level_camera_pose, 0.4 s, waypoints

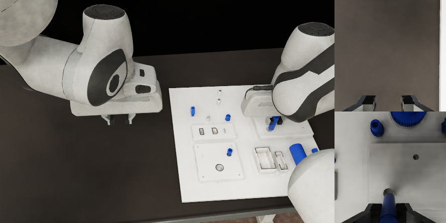R 299 644 556, -2 100 0, 100 2 8, 16. L -100 579 497, 0 100 0, 100 0 8, 27. Camera 708, 2 74 67, 100 -2 0
R575661389498600500600502508016 L475645374500600500600500508027

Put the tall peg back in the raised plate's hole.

R574662390499600501600501508000 L475645374500600500600500509028
